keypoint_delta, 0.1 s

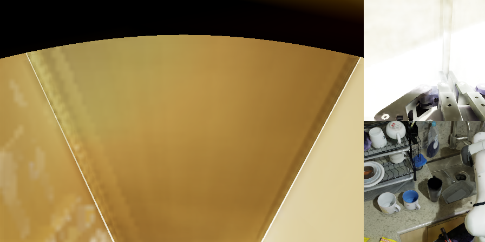R -51 1496 1261, 11 99 -6, -45 0 -89, 8. Camera 1510, 0 64 77, 100 0 0

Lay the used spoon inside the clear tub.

R501497497496500494502500508
